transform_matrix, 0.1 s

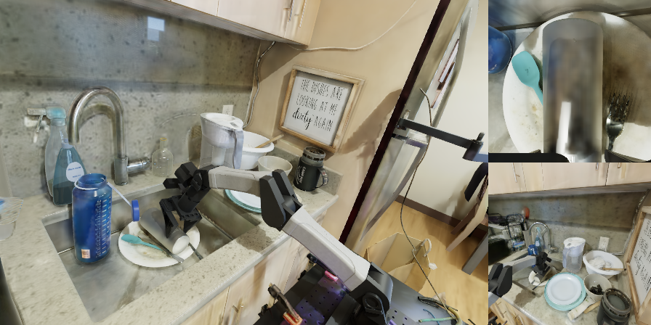R 574 127 -83, 37 29 -88, 8 -96 -28, 74. Camera 25 521 502, 58 -71 -40, -71 -68 17
matrix: 0.924 0.079 0.375 0.574 -0.036 -0.956 0.290 0.127 0.381 -0.282 -0.880 -0.083; gripper: 0.074

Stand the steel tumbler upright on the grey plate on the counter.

matrix: 0.915 0.076 0.396 0.581 -0.049 -0.953 0.298 0.134 0.400 -0.292 -0.869 -0.101
